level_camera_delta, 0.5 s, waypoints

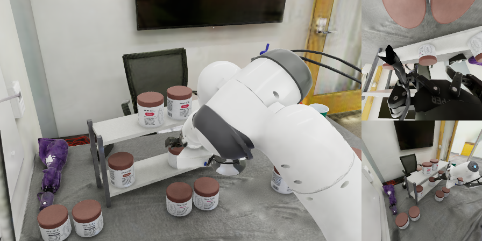R 15 649 996, -15 70 70, -98 -4 -17, 88. Camera 843, 0 48 88, 100 0 0

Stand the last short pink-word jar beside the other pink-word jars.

R497512501500497495500
